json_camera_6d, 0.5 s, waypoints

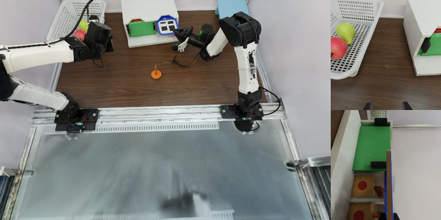R 53 -430 883, -86 -47 20, -1 -38 -93, 5. L -294 -329 764, -15 -58 80, 99 -14 7, 30. Camera 746, 0 -39 -92
{"right": {"position": [0.053, -0.430, 0.883], "rotation": [-0.514, 0.795, -0.322, -0.006, -0.379, -0.925], "gripper": 0.005}, "left": {"position": [-0.294, -0.329, 0.764], "rotation": [-0.072, -0.800, -0.596, 0.987, -0.144, 0.074], "gripper": 0.030}}

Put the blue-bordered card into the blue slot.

{"right": {"position": [0.053, -0.433, 0.876], "rotation": [-0.514, 0.787, -0.342, -0.015, -0.407, -0.914], "gripper": 0.000}, "left": {"position": [-0.294, -0.329, 0.764], "rotation": [-0.072, -0.800, -0.596, 0.987, -0.144, 0.074], "gripper": 0.030}}
